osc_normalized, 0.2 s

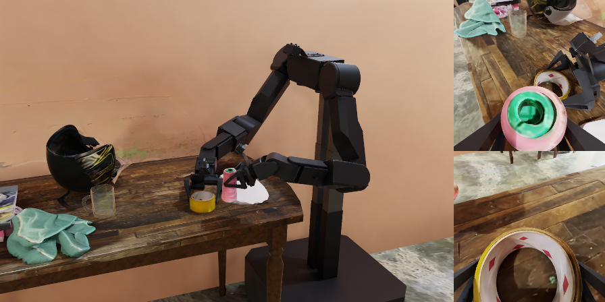R 533 183 34, 34 77 -53, 91 -40 1, 99. L 470 285 139, 77 -45 -45, -50 -87 1, 48. Camera 983 1690 794, -32 -88 -34, -94 34 0

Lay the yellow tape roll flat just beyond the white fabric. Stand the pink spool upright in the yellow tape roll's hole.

[-0.021, -0.046, 0.064, -0.011, 0.001, 0.000, -1.00, 0.000, 0.000, 0.000, 0.000, 0.000, 0.000, 0.91]
